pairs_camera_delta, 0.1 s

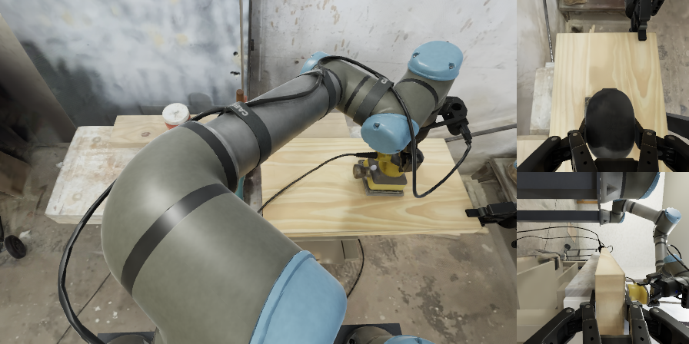R 580 123 786, -100 1 -5, 4 -49 -87, 38. L 361 -36 716, 26 48 84, 2 87 -50, 64. Camera 751, 2 -50 -87

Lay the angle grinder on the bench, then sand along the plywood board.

R: position x=+0 y=+0 z=+0 grip=-38 | L: position x=-13 y=-3 z=-3 rotation rx=-0.2 ry=-0.2 rz=+0.0 grip=-40
